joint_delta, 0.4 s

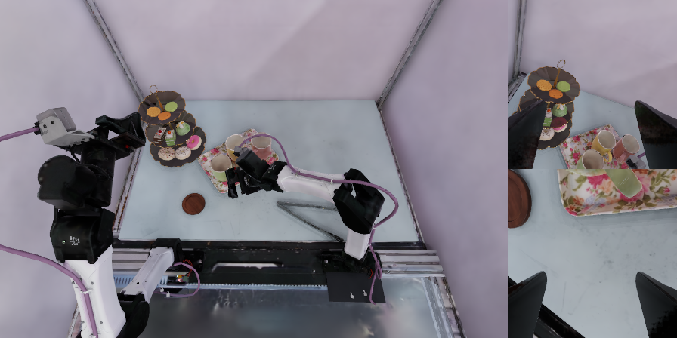R joints 56 104 73 -20 -1 33, 241 82 88, 34 52 -78, 46 -82 -34, 83. L joints -1 44 90 -40 -9 -19, 197 323 520, 98 14 13, 9 -93 36, 84. Camera -176 9 951, 51 2 -86, 1 -100 -2

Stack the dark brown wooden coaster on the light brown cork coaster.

R572609672471510330501 L504490511537487503501
